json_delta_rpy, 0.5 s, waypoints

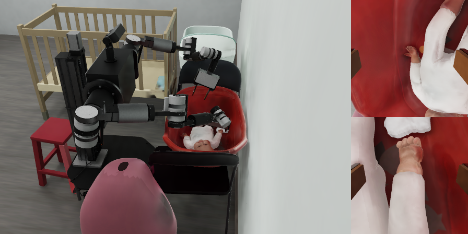R 607 113 114, 15 55 -82, 97 -26 1, 74. L 468 268 256, -34 -8 -94, 94 -4 -34, 74. Camera 497 -1497 1291, -9 82 -56, 99 10 0

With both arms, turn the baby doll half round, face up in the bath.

{"right": {"position": {"x": -0.1, "y": -0.2, "z": -0.1}, "rotation": {"roll": 0.0, "pitch": 0.0, "yaw": -0.1}}, "left": {"position": {"x": -2.9, "y": -11.4, "z": -129.3}, "rotation": {"roll": 21.0, "pitch": -7.5, "yaw": -20.7}}}
